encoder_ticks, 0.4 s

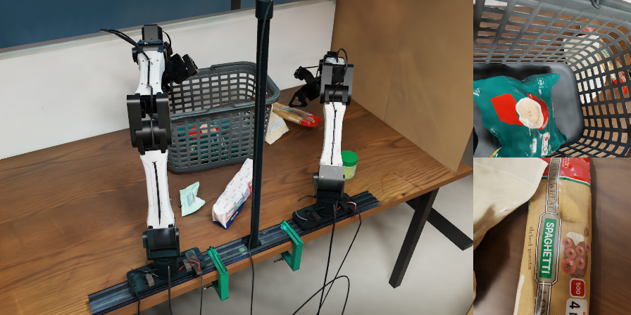R joints -35 142 123 -49 -38 -52, 516 -482 105, 60 32 -73, 46 -89 -1, 110. L joints -19 112 120 -54 25 -21, 460 15 329, 47 -61 -64, -31 -79 52, 109. Camera -694 388 949, 71 -35 -61, -44 -90 0
1652,3659,3445,1496,1613,1451,110,1829,3323,3418,1435,2334,1804,109

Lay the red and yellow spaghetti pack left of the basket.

1652,3659,3445,1496,1613,1451,110,1870,3259,3355,1411,2394,2297,110
